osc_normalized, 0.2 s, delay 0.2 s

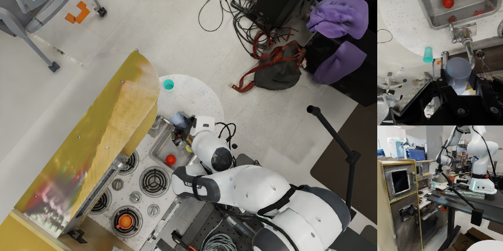R 601 -203 317, 55 -12 -83, 22 97 1, 43. Camera 454 -63 1562, 10 -12 -99, -79 -62 0

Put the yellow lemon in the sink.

[-0.013, -0.101, -0.110, 0.011, 0.044, -0.122, 0.93]
